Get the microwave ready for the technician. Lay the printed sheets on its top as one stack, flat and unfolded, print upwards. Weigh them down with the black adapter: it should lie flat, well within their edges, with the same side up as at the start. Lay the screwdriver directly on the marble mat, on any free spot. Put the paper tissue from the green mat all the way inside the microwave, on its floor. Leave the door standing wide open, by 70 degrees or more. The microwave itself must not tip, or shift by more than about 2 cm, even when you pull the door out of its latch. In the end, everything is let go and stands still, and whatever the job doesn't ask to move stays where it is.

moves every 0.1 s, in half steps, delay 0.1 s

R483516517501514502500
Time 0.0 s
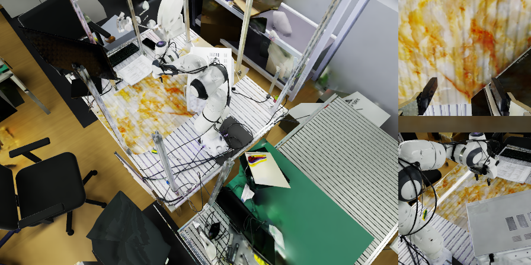C563 R439868548499600498577502564081e510765464

R464530535501528504500
R451542547499530504494
R452538545499530503494
R456530542499532504494
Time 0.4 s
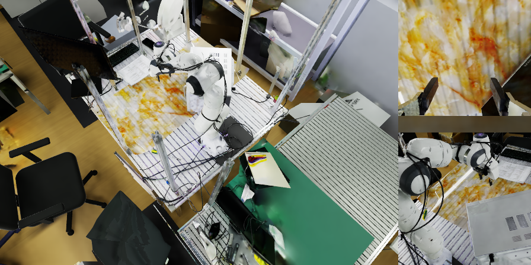C563 R431876556497600498589504546076e503768471

R456530542501532504500
R454536542501530504495
R452536545501530504500
R454534542499532504495
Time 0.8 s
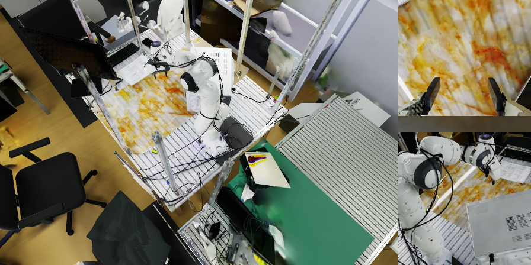C563 R422883565494600500597506524071e495772481

R456532542499530504500
R454534544501530504495
R452534545501532504500
R454536542501532504495
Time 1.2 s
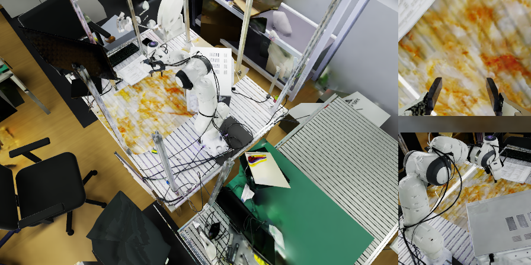C563 R413891573491600502600509500065e488779489

R456534544499530504500
R456534544501530504495
R454534544501532502500
R454534544501532504495
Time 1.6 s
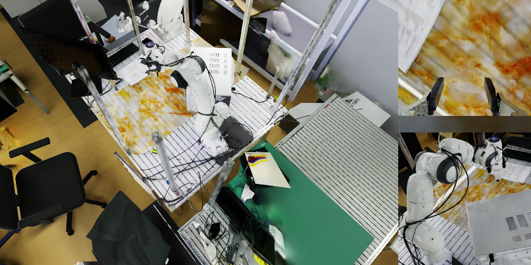C563 R404898582489599505597512477059e480788496

R454532542499530504500
R457532545499530504495
R454534544501532502500
R452534543501532502495
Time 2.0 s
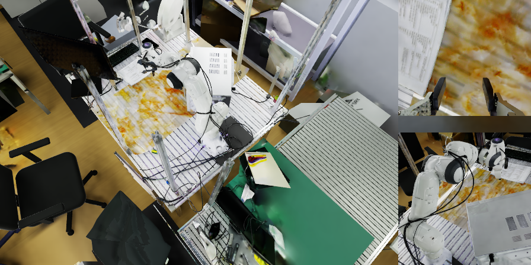C563 R394907592488599508587515452052e471800502

R454534542501530504500
R457534545499528504500
R459536545499528503500
R474522527500516500500
